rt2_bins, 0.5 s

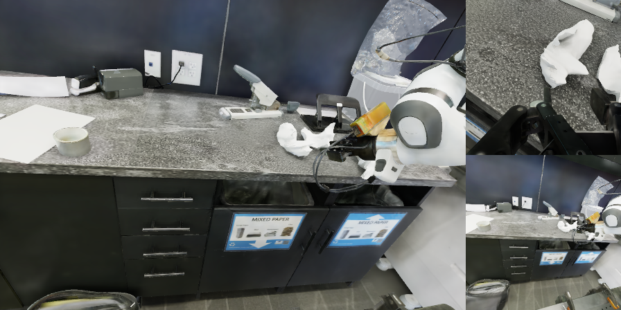R 613 -103 95, 78 27 -56, 48 -84 26, 46. Camera 49 369 436, 80 -24 -55, -17 -97 17

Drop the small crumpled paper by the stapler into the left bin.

0 137 128 126 120 129 144 0
